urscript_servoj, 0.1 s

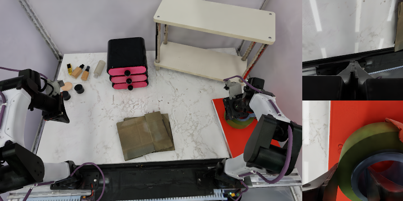R joints -22 88 54 -40 -12 -35, 275 -396 61, 34 10 -94, 27 -96 -1, 37. L joints 17 79 73 -78 17 10, 213 325 178, 17 -26 -95, 9 -96 28, 0. Camera -101 -35 858, 51 2 -86, 0 -100 -2
servoj([-0.3798, 1.5372, 0.9430, -0.6978, -0.2051, -0.6109]) # right
rq_move(144) # right
servoj([0.2948, 1.3789, 1.2681, -1.3672, 0.2999, 0.1663]) # left
rq_move(255) # left

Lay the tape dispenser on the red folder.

servoj([-0.3914, 1.5460, 0.9347, -0.6735, -0.2104, -0.6220]) # right
rq_move(76) # right
